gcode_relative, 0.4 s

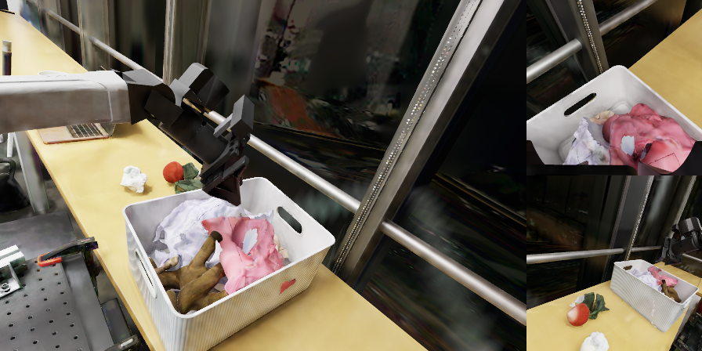R 581 -25 246, 72 -41 -56, -58 -80 -15, 55. Camera 281 -387 560, 62 62 -49, 77 -60 22

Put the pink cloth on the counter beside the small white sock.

G91 G1 X1.6 Y-9.8 Z-0.3 A0.1 B0.2 C-1.5 S54.4
